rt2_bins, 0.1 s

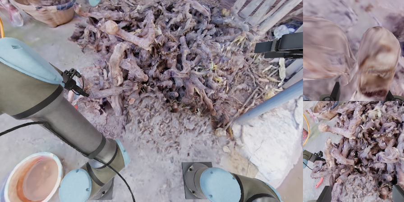R 330 -288 580, 53 58 -61, 32 -81 -49, 88. L 520 454 39, 4 -29 -95, -62 -76 21, 58. Camera 75 -6 803, 45 -1 -89, -1 -100 1

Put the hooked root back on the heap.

0 128 128 128 128 128 128 0 128 128 133 128 128 128 203
